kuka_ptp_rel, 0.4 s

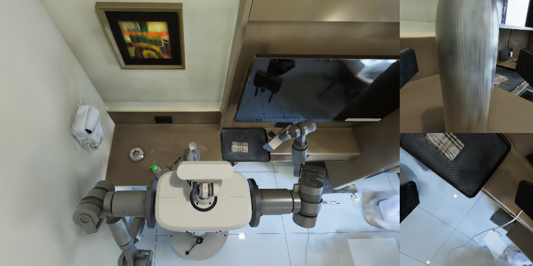R joints 135 -61 -91 -115 43 139 -18, 404 -431 269, 27 2 -96, 61 -78 16, 94. L joints -47 -104 106 -110 -104 38 130, 306 86 169, 76 -64 9, -65 -76 -1, 94. Camera -139 33 1461, 45 -3 -89, -2 -100 2

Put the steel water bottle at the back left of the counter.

L: PTP_REL {A1 -2.82, A2 1.94, A3 4.46, A4 1.66, A5 -2.62, A6 -5.60, A7 2.09}
